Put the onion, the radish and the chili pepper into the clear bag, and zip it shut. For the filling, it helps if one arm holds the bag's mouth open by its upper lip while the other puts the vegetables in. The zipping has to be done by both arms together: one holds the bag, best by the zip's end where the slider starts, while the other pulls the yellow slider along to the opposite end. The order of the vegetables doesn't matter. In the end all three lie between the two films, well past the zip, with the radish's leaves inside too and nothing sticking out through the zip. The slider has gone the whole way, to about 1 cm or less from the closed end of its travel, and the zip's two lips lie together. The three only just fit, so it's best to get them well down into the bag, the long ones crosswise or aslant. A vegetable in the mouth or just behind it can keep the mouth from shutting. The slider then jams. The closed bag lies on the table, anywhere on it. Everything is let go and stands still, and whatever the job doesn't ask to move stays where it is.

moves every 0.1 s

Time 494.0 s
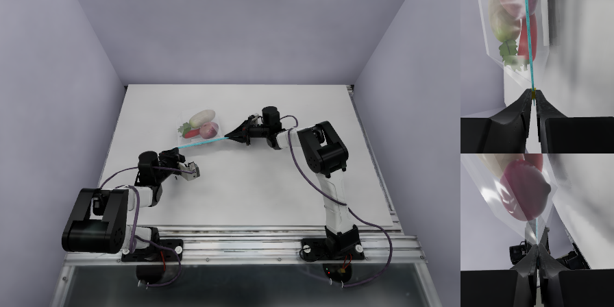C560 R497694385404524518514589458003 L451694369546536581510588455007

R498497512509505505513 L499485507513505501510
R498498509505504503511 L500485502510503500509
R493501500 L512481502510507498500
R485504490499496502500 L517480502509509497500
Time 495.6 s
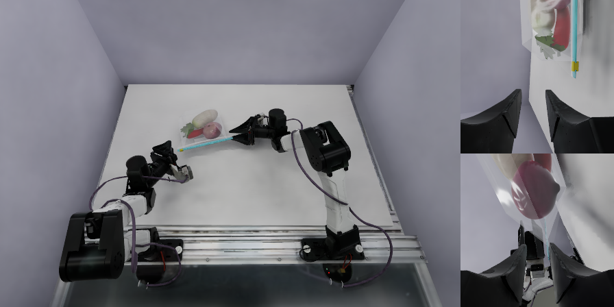C560 R503693387405519523509591460029 L447680365548522585509595470030

R527444493 L486475477493500501500
R517454492 L490489484491500501500
R510470492 L493501492490500500500
R506490492 L496516496489500500500
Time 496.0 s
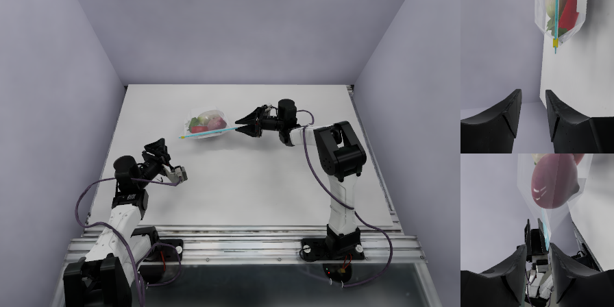C560 R507680387404516524507593464029 L446672360549522584509595471030

R504502493498500497500 L496519498490499500500
R504501494499500497500 L494509500494498501500
R504500495 L494501501497498501500
R504497496 L494499501
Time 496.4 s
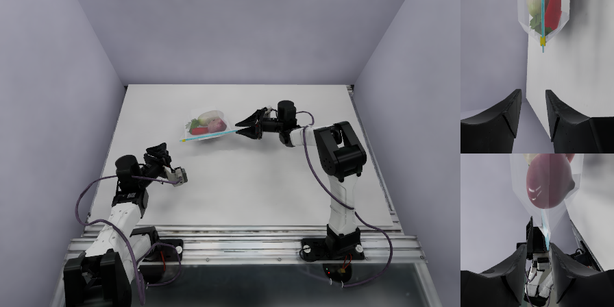C560 R508682385404519522509592461029 L445677360549528582509592463030

R503494499 L496497502
R502492501 L498498501
R501494502
R501498501 L499498501
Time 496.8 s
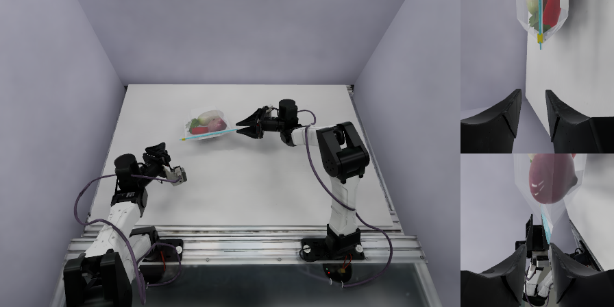C560 R508680385405519523509592463029 L445677360548529582509592462030

L499498501
L499498501
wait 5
R500508499499501500507
R501516497500501500507
R501522496500501500512
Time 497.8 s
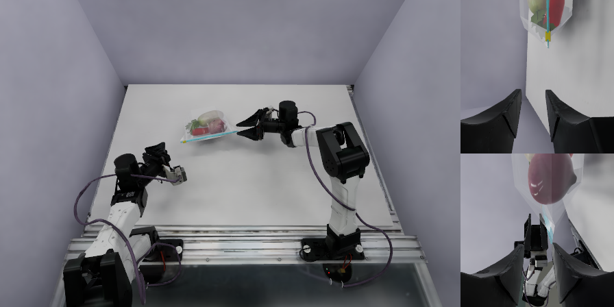C560 R509682384405520523510592462036 L445676360548529583509592462030

R500525496501501501508
R501528497501500501512
R502533497500500500507
R512530501498500500505
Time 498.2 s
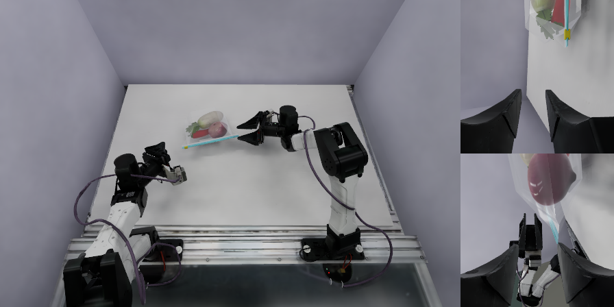C560 R509686382405519524509593464049 L444676360548529583509592463030

R520524503
R520517504
R519512503
R513510498499497500500
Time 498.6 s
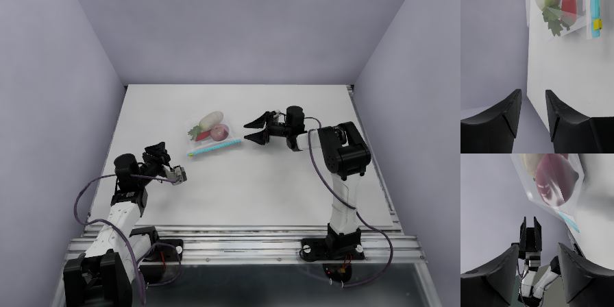C560 R516687385405518527508593464049 L444676360548529583509592463030

R511508496498496500500
R510508496498497500500
R509506496497497500500
R508505496498497500500
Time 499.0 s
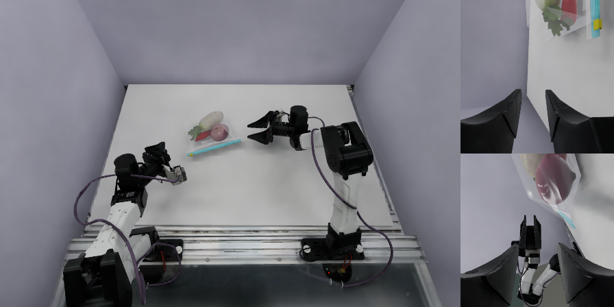C560 R520687386405518527507593464049 L444676360548529583509592463030

R507503496498497500500
R507501496498497500500
R506500496498497500500
R504499496499497500500
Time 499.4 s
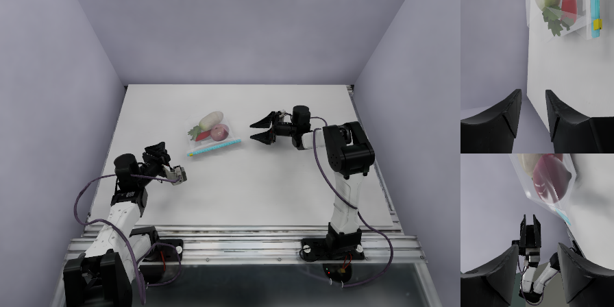C560 R522688386405519526508592462049 L444676360548529583509592463030

R501498496500497500500
R499498496500497500500
R498498496500497500500
R499498496500497500500
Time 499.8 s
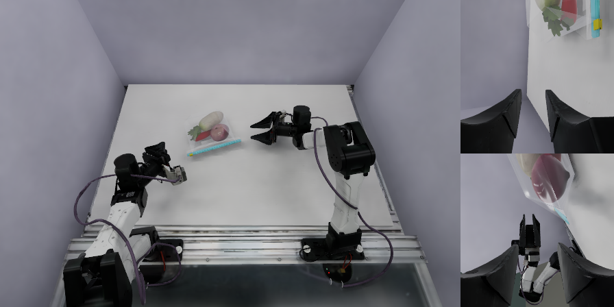C560 R523688386405519526508592462049 L444676360548529583509592463030

R498497496500497501500
R498497497
R498497499
R499497500
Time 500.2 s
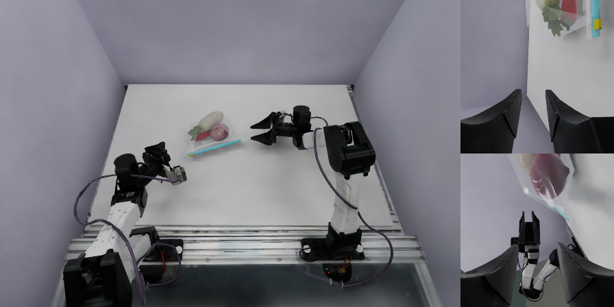C560 R523688385405519524509592462049 L444676360548529583509592463030

R499498501
R499498501
R499498502
R499498502
R499498502
R499498502
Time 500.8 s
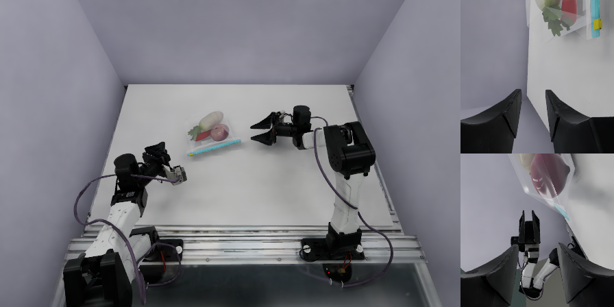C560 R523688384405519523509592462049 L444676360548529583509592463030

R500498502
hold
hold
hold
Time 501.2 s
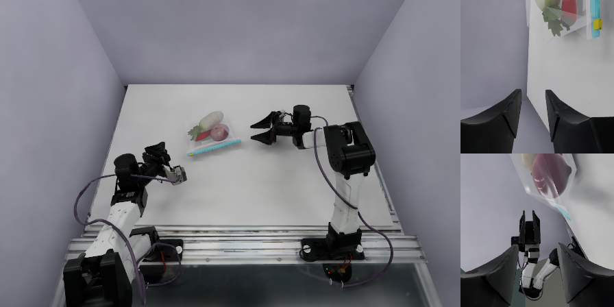C560 R523688385405518523509592462049 L444676360548529583509592463030

hold
hold
hold
hold
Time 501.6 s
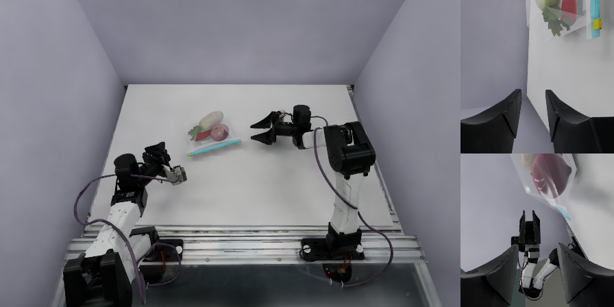C560 R523687385405518523509592462049 L444676360548529583509592463030

hold
hold
hold
hold
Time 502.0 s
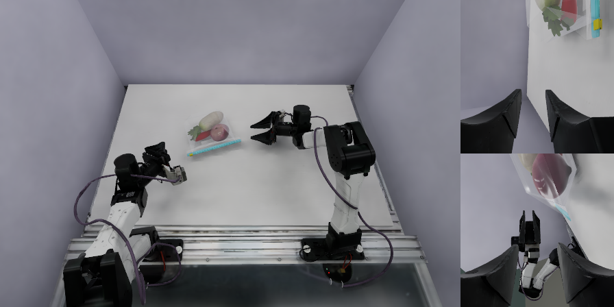C560 R523687385405518523509592462049 L444676360548529583509592463030

hold
hold
hold
hold
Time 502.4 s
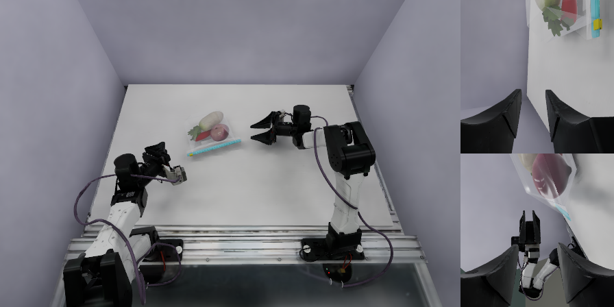C560 R523687385405518523509592462049 L444676360548529583509592463030

done
